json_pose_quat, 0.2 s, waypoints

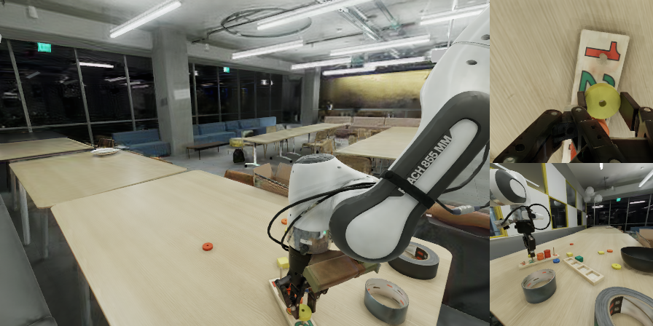R 410 169 54, 0 0 -100, 38 93 0, 36. Camera 195 557 500, 69 -68 -25, -71 -71 -2
{"arm": {"position": [0.410, 0.169, 0.054], "rotation": [0.000, -0.193, -0.981, -0.001], "gripper": 0.036}}

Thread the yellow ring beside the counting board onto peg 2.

{"arm": {"position": [0.409, 0.167, 0.050], "rotation": [0.001, -0.192, -0.981, 0.000], "gripper": 0.000}}
